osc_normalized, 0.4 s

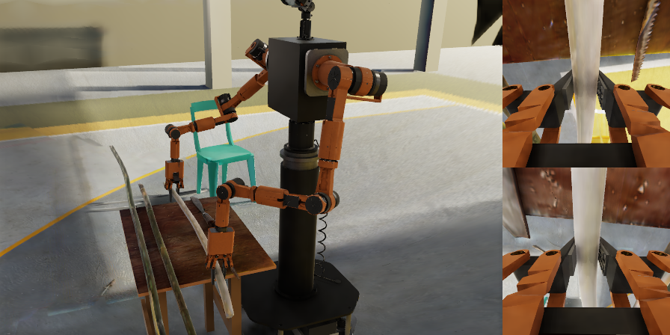R 422 -505 8, 8 0 -100, 99 8 8, 24. L 415 240 11, 9 0 -100, -99 7 -9, 26. Base. Camera 768 1538 911, -32 -88 -34, -94 34 0

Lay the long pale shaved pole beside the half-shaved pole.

[0.051, -0.011, 0.012, 0.000, 0.000, 0.000, 1.00, 0.058, -0.012, 0.005, -0.005, -0.001, -0.002, 1.00, 0.000, 0.000, 0.000]
